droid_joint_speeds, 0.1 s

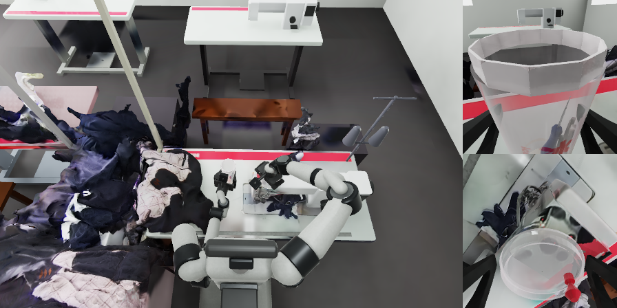R joints -93 41 -103 -96 6 1 -55, 402 -136 243, 0 -1 -100, 76 65 -1, 88. L joints 31 2 -13 -113 -13 -1 -7, 499 58 141, 97 -24 -7, -24 -97 -1, 72. Camera -129 19 1349, 52 2 -85, 3 -100 0

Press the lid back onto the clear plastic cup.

[0.03, 0.00, 0.03, 0.04, -0.02, -0.01, 0.00, 0.00, -0.02, -0.02, 0.01, 0.09, 0.00, -0.05, 0.00, 0.24]
